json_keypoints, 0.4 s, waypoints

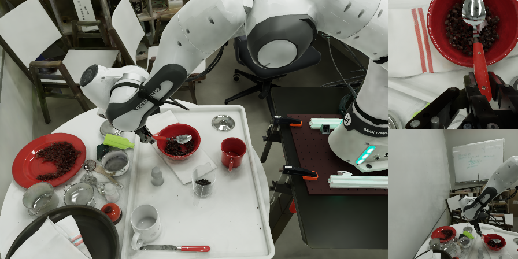R 630 -92 118, -34 -16 -93, -41 91 -1, 18. Camera 458 556 889, 2 -67 -74, -100 -3 0
{"arm": {"points": [671.2, -72.9, 229.1, 637.8, -109.5, 118.2, 622.4, -75.2, 117.9]}}

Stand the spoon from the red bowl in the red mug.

{"arm": {"points": [601.2, -123.7, 343.4, 584.3, -136.6, 224.9, 583.1, -116.5, 224.6]}}
